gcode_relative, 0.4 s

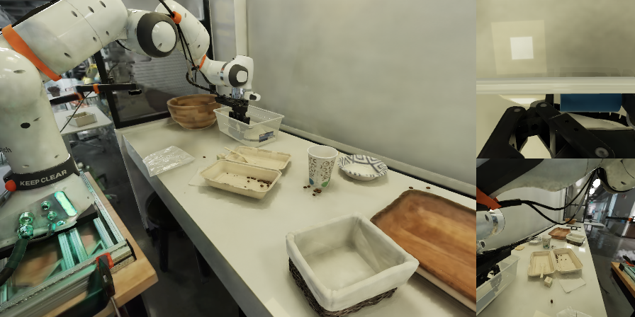R 709 123 24, -17 2 -98, 14 99 0, 73. Camera 34 -681 430, 57 68 -45, 75 -66 -5

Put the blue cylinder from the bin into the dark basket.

G91 G1 X0.2 Y-0.1 Z0.2 A0.0 B0.0 C-0.2 S18.6
